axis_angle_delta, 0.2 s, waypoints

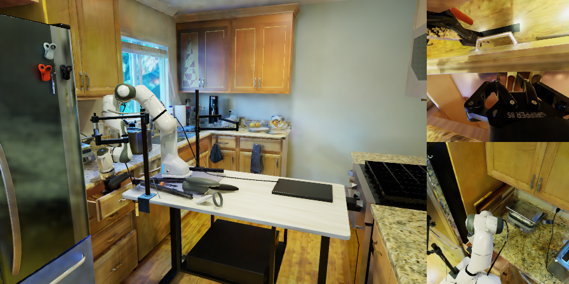R 263 250 -133, 6 -24 -97, 16 96 -23, 46. Camera -934 1558 578, 36 -91 -20, -93 -37 0

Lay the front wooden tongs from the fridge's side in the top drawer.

position: -0.8 0.8 3.5; rotation: 0.22 0.94 0.25 0.1
